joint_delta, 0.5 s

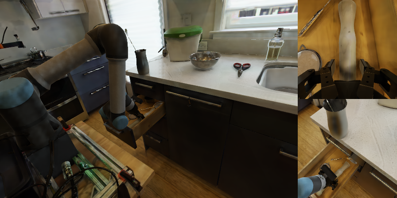R joints -195 -17 121 -218 -86 -9, 524 18 -273, 41 -3 -91, -9 -100 0, 50. Camera -5 -643 367, 60 62 -51, 65 -74 -14

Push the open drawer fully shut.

R492390620530498485495
